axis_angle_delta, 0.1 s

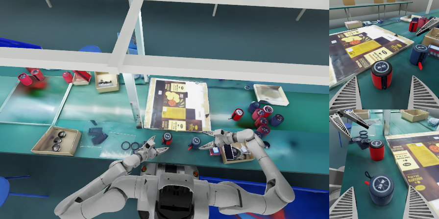R 413 -204 121, 13 72 -68, 98 -18 0, 118. L 361 91 132, 67 -49 -56, -59 -80 0, 117. Camera -106 44 1336, 53 3 -85, 9 -100 2

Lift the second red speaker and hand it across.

right position: -0.1 0.2 0.0; rotation: 0.73 0.66 -0.16 0.4; gripper: 12.0
left position: 0.7 0.5 -1.6; rotation: 0.41 0.90 0.14 1.1; gripper: 12.0
